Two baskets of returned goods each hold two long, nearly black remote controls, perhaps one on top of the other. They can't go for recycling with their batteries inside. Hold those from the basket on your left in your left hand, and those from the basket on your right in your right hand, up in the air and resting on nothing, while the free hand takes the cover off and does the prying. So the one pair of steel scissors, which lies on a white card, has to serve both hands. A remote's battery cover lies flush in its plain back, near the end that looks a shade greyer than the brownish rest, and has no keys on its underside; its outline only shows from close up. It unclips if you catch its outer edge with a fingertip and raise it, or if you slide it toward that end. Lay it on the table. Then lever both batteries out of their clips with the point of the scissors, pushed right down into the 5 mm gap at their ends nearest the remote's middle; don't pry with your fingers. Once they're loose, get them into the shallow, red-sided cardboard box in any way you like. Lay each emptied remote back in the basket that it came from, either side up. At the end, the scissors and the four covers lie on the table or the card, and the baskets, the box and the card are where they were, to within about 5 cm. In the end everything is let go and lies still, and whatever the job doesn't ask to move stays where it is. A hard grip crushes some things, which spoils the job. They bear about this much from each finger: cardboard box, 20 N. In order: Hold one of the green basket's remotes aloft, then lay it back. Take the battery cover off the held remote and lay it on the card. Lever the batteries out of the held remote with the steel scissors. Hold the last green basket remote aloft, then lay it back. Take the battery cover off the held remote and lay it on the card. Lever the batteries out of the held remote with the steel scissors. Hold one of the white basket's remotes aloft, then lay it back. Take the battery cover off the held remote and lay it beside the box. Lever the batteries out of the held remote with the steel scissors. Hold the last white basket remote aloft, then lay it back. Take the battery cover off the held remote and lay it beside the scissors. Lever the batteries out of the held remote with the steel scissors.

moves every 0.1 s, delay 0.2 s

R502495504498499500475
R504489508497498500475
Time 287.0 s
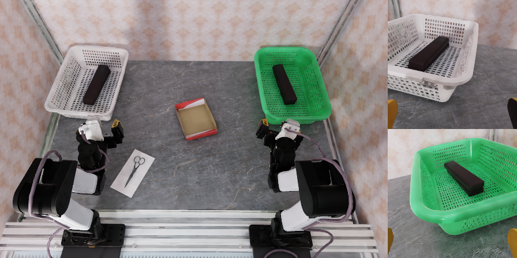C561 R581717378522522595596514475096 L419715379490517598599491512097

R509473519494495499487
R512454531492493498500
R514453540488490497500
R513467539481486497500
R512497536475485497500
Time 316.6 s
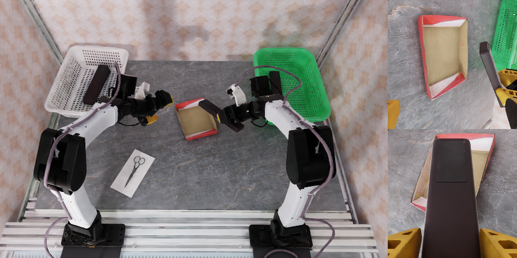C561 R527719386433570526568544559047 L479713388569564533562424519093

R460496474501485512490 L533510486480507489500
R466496478501486511490 L535511486481507489500
R476493485501490509490 L536511487484506491500
R484492490500492508490 L533509490486505493500
R488492491500494507490 L527506493490503495500
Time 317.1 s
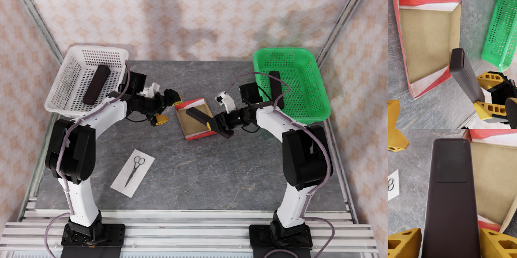C561 R517721380427565519559547566047 L488715389576561522556421524093

R489493491500494507490 L523503496492503495500
R489493491500494506490 L520503496493502496500
R489492491499494506490 L518504496494502496500
R491493492499495505490 L517505495494502497500
R493494494500496504490 L517506495494502497500
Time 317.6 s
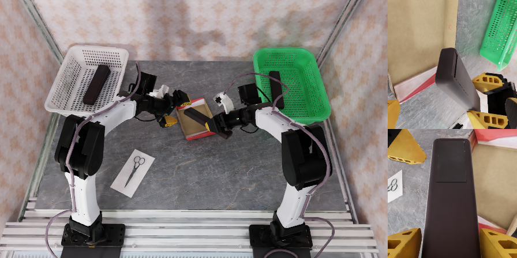C561 R516721379425563518556548567047 L496718389578560518555421527093

R496496496500497503490 L516506496494502497500
R498497498 L516507497494502498500
L513506497494502498500
L510504496495501498460
L507504495495501498460
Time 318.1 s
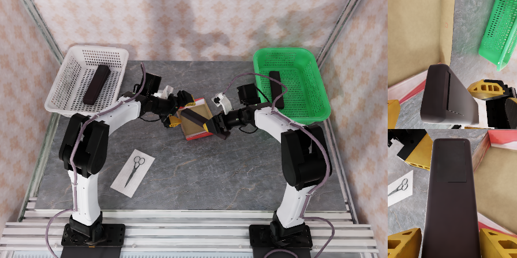C561 R514719378421560514551551569047 L499719389579559517554420527093

L506504494494501499470
L506505493494501499490
L506504492494502499494
L507502492495502498500
L506501493496502498500
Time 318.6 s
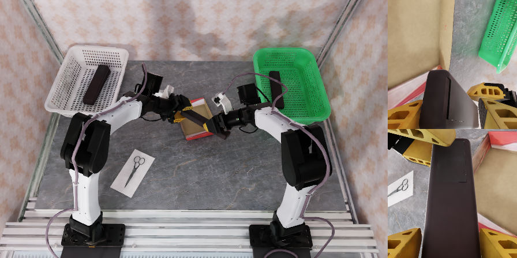C561 R514719378421559514551551570047 L500719390579559517554421529045

L504501494496502499500
L502500496497502499500
L501500497
L500500498
hold
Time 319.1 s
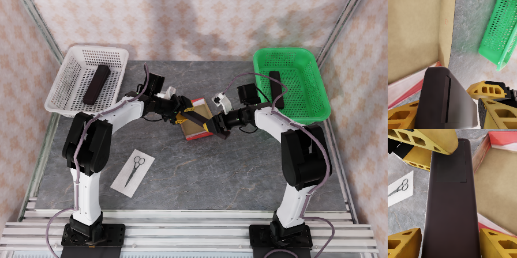C561 R514719378421559514551551570046 L502720389580559514553421531045

hold
hold
hold
hold
hold
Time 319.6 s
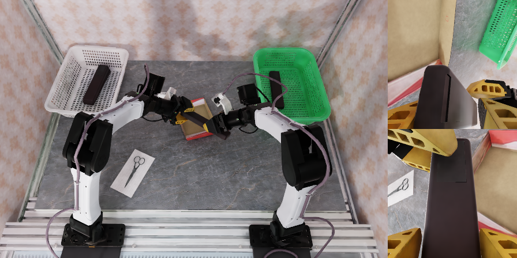C561 R514719378421560514551551569046 L502720388580559512553421531045

L500501499498497501500
L502503498495495502500
L502507495491492504500
L502511492488490506500
L497518490488491509500
R500499502 L490523490488491512500
R501500502 L481532489488491514500
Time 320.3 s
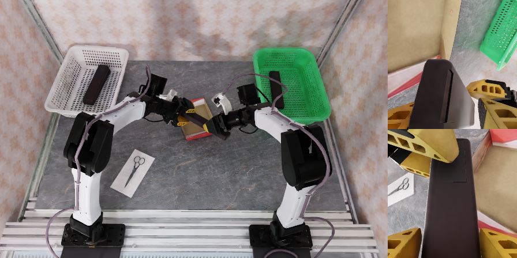C561 R514719377421560513551551569046 L504721386579560510552424539045

R501499502 L476540486487492516500
R501499503 L473547483485492518500
R501499503 L469556479483492520500
R501498504 L465556483484491521500
R500495505 L461555488486490521500
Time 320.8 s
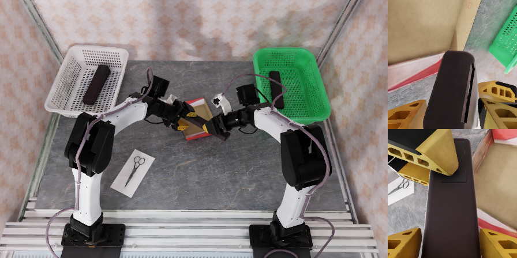C561 R513720376422561512551552569046 L503724383576564507555431547045

R500493506503500502490 L458552492487489521500
R500492506504500502490 L456552495488488521500
R500492506504500502490 L454551497489488521500
R500492506503500502490 L451550499490488521500
R500492505503500502490 L450549501490488520500
R500492505503500502490 L450548502491488520500
R499492505503500502490 L455543502493490518500
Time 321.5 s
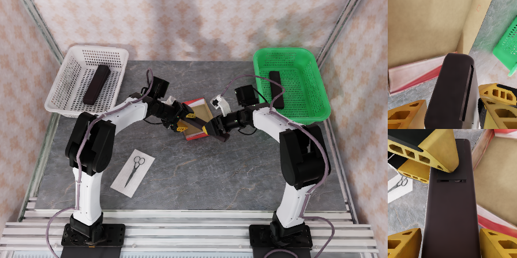C561 R513721376422562511552552568047 L501725383575566507555432549045

R499493505503500502490 L462537500494492516500
R499493504503500502490 L468531500496494513500
R499493504503500502490 L471526503498494511500
R499494503 L474521505500495509500
R499494503 L477516507501495508500
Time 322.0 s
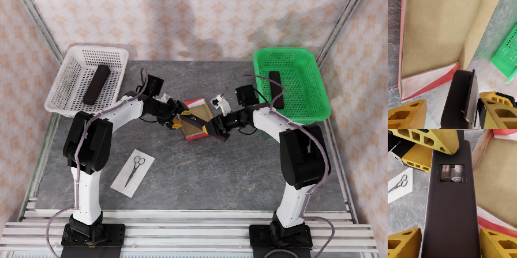C561 R513721376422562512551552568046 L497726387574567511554432550045

R499495501 L482509507502496506500
R499497499 L486503507503497504500
R499498498 L488499508504498502500
R499499497 L491496508505498501500
R499500496 L492494509506499500520
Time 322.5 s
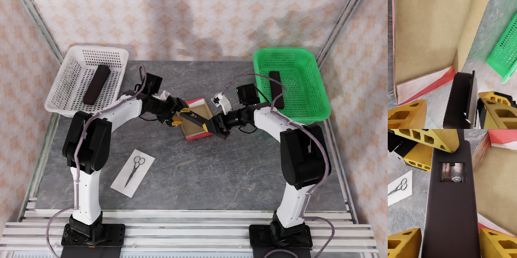C561 R513720378421560514551551570046 L497724390575565514553429546045

R499501495 L493493510507499499520
R499504493497500498490 L491494512509499500511
R499509492495500498490 L489495514510499501500
R500511492495500498490 L487496515511499502500
R501512493495500498490 L487497515511499503500
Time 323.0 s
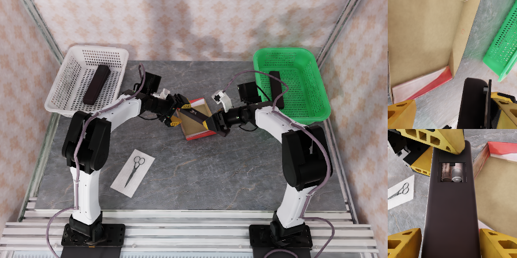C561 R513717379420558516550549571046 L497723391576563515552427543064

R501512493495500498490 L487497515511498503500
R502511493495500498490 L487498515511498504500
R502511494495500498490 L488498514510498504500
R502511494495500498490 L488499513509497504500
R501510495496500498490 L488499513508497504500
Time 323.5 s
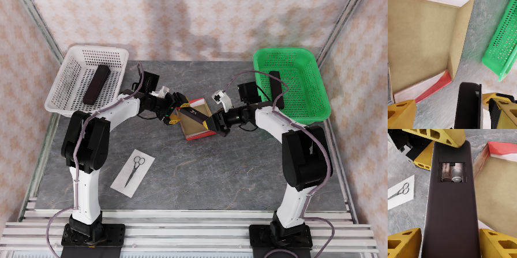C561 R513717379420558516550549571046 L496722392577562517553424538064

R501509496497500498490 L488499512507496503500
R501508497497500498490 L488499512506496503500
R501508498 L488499512506496503500
R500507499 L490500509505496503500
R500506500 L493500505504497503500
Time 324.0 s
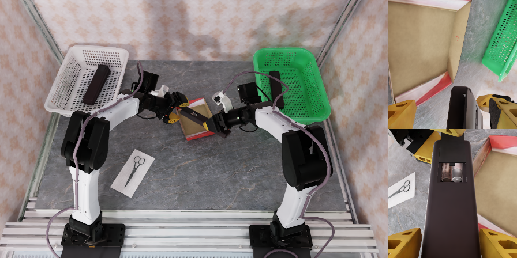C561 R514717378421559514550551570046 L495722394576562519554423535064

R500504501 L497500501502499502500
R500502501 L499497499
L500495499
L501495498
L501495498
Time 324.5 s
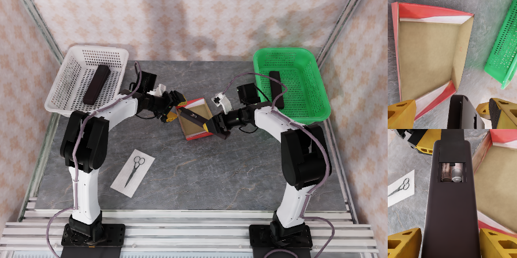C561 R514719377421560513551552569046 L493723396574564523555424534064

L500497498
hold
L501502498
L501502498
L500502498
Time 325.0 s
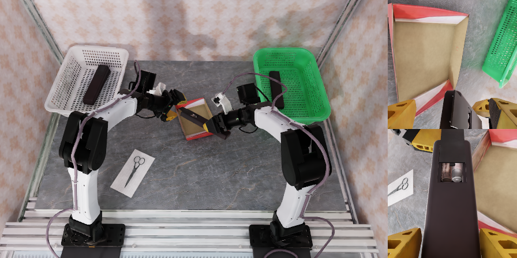C561 R514719378421560513551551569046 L493722396574563524555423533064

L500502498
L500502498
L501502498
L500502498
L500502498
L500502498
L500502499
L501502499496496499462
L501502499492493498462
L502502499487488497479
L502500502484484496500
L502501502484483496500
L502501502485484496500
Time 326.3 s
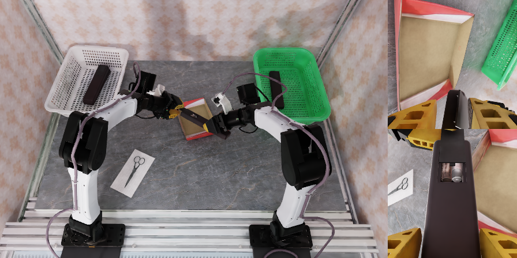C561 R514719378421560513551551569046 L492722396574564523552425541027

L503500502489488498494
L503499502494492499494
L504498502497495500500
L503498502499496500500
L503498502
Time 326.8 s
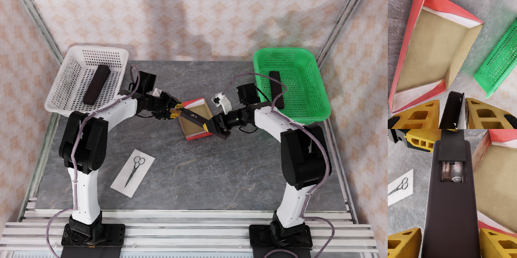C561 R514719378421560513551551569046 L492723396573565524543431558021

L503498502
L503498502500498500479
L503497502501499500479
R500497502 L501499501500500500493
R500495504503501501490
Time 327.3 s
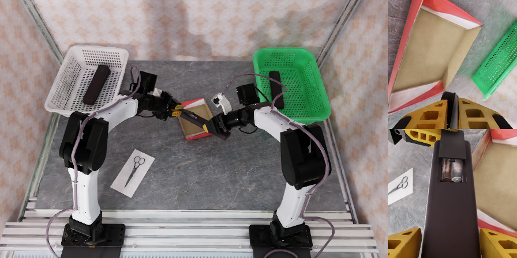C561 R513720377422561512551552568046 L493722396572564526541431560001

R500496503
R500496503
R500496503
R500496503
R500496503
R500496502 L500502499
R500497501 L499503498
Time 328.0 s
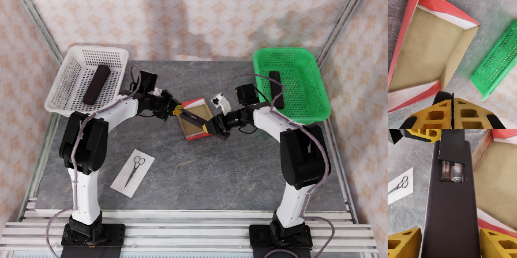C561 R513720377422561512551552569046 L493722397572564526540431560001

R500497500 L499504498
R500497500 L500503498
R500497499 L500503498
R500497499 L500503498
R500497499 L500503498
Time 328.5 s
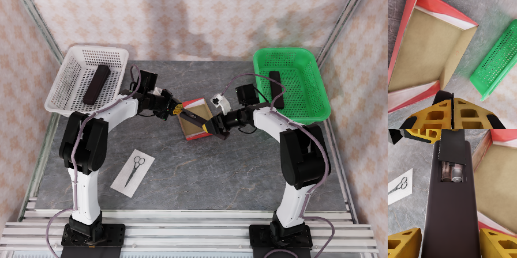C561 R513720377422561513551551569046 L493722397572564526540430560001

R500497500 L500502499
R500497500 L500502499
R500497500 L500502499
R500498499 L500503499
L499503498
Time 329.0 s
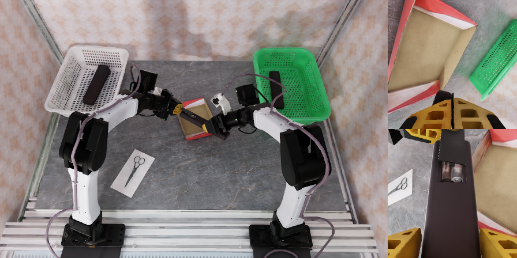C561 R513720377422560514551551569046 L493721397572564526540430559001

L499504498
L500504498
L499504498
L499504498
L499504498
L499504498
L499504499
L499503499
L499504499
L499503499
L497502500
L494499502
L487494503
L481489504
L473484495
R503500502 L467479486
R503501503 L468477481
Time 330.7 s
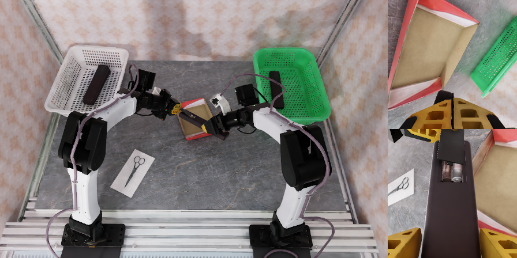C561 R512719377421560513551551570046 L491721396573564524541431559001

R505502505 L465480473502502504500
R508504507500503498490 L465486469502505506500
R507504507500503498490 L471500470503511511500
R505504505500502498490 L476511473503516514500
R497504497 L483509486508520514500
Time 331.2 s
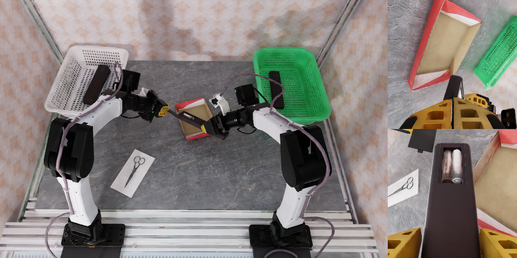C561 R513718377420559513549551570047 L480718389572566522545433559001

R493504492497498499490 L484509494511521515500
R492504492496498500490 L484512501512521516500
R494503493497498500490 L483514502512521517500
R497503495497499500490 L483515502512520517500
R500503497497499500490 L484515502511520516500
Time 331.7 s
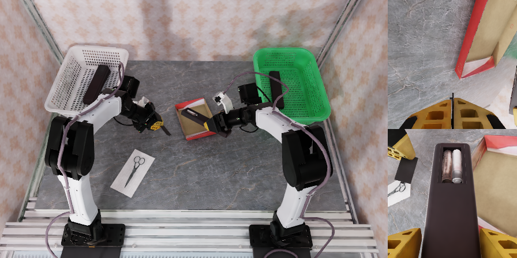C561 R514719379421560516552549570047 L474726379563577505569442544001

R500503497497500500490 L487515505511516514500
R500503497 L490514508510513512500
R500504497 L494514510509509508500
R500504498 L497514511508505505500
R500504498 L499512511507503503500
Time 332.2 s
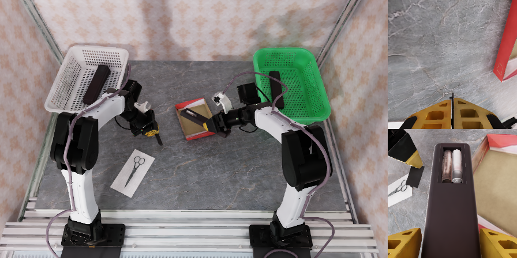C561 R514718378421560515552550570047 L468736375551586496584452524001

R500503498 L501510512507501502500
R500503498 L502505515508500502536
R500503498 L502501516508499501536
R500503498 L503499517509499501524
R500503499 L503498516508499501500
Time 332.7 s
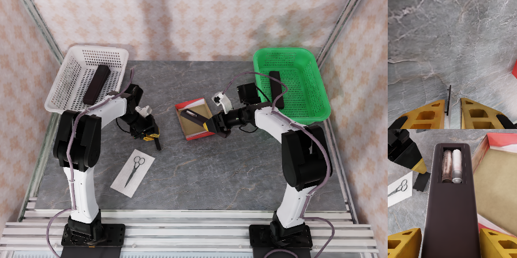C561 R514718378422560515552550570047 L467741374548587493586454521024

R500503498 L503498515508499501500
R500503499 L503497515508499501500
R500503498 L503497514507499501500
R500503499 L500495507505500501500
R500503499 L497492501503501502500
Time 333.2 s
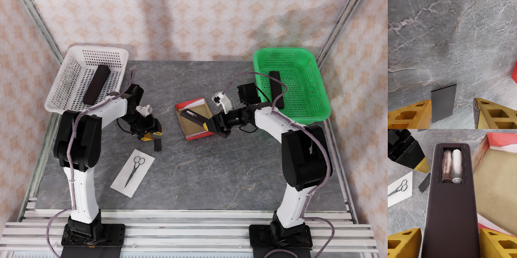C561 R514718378422560515552550569047 L467741375547588496587454519036

R500503499 L490482486503506506500
R500502499 L484473472504511510500
L480467462505515512500
L477465456505516513500
L478472460503515513500
